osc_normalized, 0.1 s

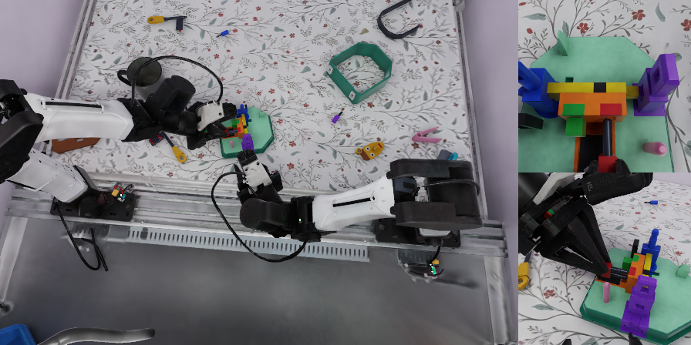R 108 30 91, 79 52 -33, 55 -83 2, 35. L 205 98 54, 19 -69 -70, -97 -25 -1, 10. Camera -154 -21 854, 31 2 -95, 8 -100 1

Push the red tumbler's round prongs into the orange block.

[0.000, 0.000, 0.000, 0.000, 0.000, 0.000, 0.22, 0.000, -0.002, 0.000, 0.000, 0.000, 0.000, 1.00]
